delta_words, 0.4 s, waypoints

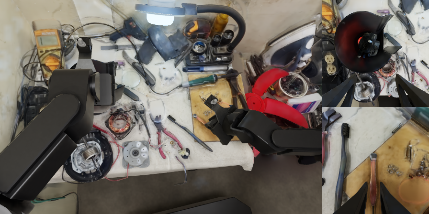R 201 677 215, -37 88 31, 64 0 77, 20. L -126 517 238, -3 93 36, 100 1 6, 63. Base. Camera 716, 6 93 37, 100 -7 0

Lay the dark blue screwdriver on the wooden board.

R right 2 down 6 cw 1 open 1 L down 1 tipaway 0 open 1 B500500501
